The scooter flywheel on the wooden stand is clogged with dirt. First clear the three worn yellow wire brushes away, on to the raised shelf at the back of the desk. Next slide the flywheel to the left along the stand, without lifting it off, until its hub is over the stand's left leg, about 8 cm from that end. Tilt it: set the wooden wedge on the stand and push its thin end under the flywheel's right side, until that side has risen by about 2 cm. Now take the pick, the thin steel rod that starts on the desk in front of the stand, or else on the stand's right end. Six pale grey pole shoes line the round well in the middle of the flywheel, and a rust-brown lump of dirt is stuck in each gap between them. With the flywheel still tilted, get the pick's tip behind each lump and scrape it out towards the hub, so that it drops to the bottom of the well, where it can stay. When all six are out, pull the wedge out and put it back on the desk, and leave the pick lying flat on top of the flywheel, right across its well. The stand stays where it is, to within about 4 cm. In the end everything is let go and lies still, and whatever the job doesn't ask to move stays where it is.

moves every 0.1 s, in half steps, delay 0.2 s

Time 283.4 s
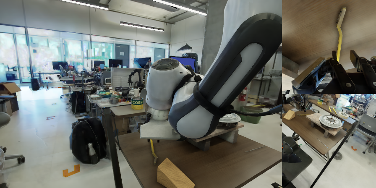C511 R515576382499588547400500498036e576449285

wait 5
R498506500
R498512500
R500528500500502500500
R500544502
R498558502500504500500
R494568504
R488564508
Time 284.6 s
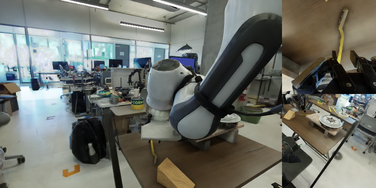C511 R516577382500588547400501499036e576449285

R482556513
R480546515504504504500
R478540515504504506500
R480532517504504506500
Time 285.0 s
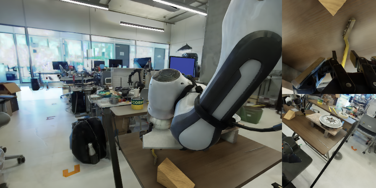C511 R518584380502589546400502499036e575453286

R482528517504502504500
R482522517502502504464
R482520517502502504464
R484518516502504504468
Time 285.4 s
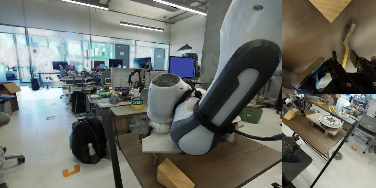C511 R518587380501589546400502499034e575456286

R486518516502504504478
R486516514502502504487
R490514512502502502493
R492514508502502502493
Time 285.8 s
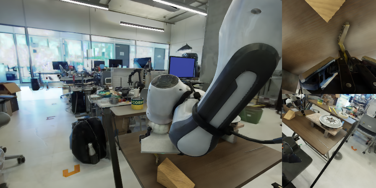C511 R517587381501589546400501500007e575457286

R496514504500502500493
R498514502
R500514500
R502514498
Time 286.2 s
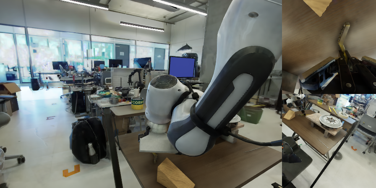C511 R515587382500588547400500500007e575458287

R504514496
R504514496
R504514496
R504514496
R504514494
R504514494
R504514494
R504514494
R504514494
R504500494
R504486494
R504448494
R506410494
R506358494
R514318490
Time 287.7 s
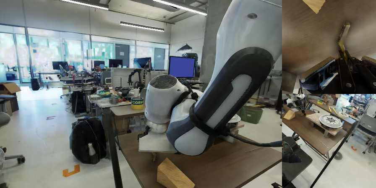C511 R514586383499588547400499500007e575457287

R521294481498500494493
R527288473496498492493
R531292465496498492493
R535298463494496490493
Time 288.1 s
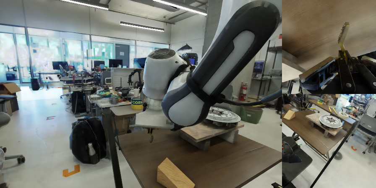C511 R511565387498587549400496502007e578445285

R539318481496486488493
R542334499498476486493
R549368539499454482493
R552398572501434478493
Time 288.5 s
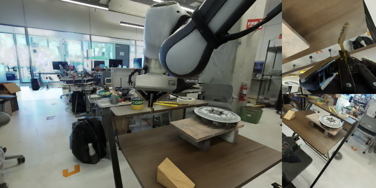C511 R511537387498587549400498499007e585429282

R555428610503416476493
R546444633507404476493
R527458603508426484493
R517460612512422484493
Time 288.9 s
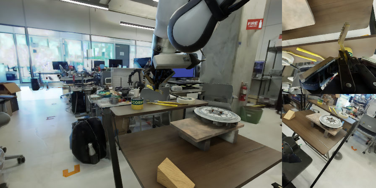C511 R516524397493587548403506475007e593422286

R504464616515416482493
R491472592514430486493
R499476612518426487493
R502482624520420485493
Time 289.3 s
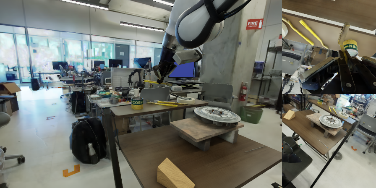C511 R524519417481586547425518437007e604425300

R498508620520422487493
R501536614518432489493
R494586578512452492493
R483624547508468496493
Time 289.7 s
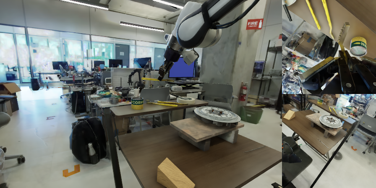C511 R527518433471584545454529416007e610435312

R475636521504480498493
R470630511506488500493
R472598511506492502493
R476570511508492500493
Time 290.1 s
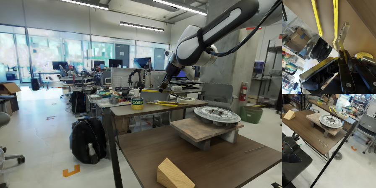C511 R528537440467584542467531411007e612451320

R478536511508492500493
R478514509508494500493
R478496507508494498493
R480490505508494498493
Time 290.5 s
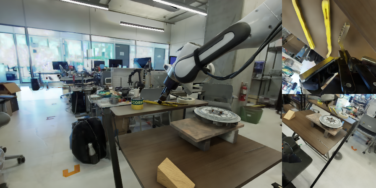C511 R528552441466584542467531411007e611462322

R480486503506494498493
R484486500506494498493
R484486500506494498493
R486488498506494496493
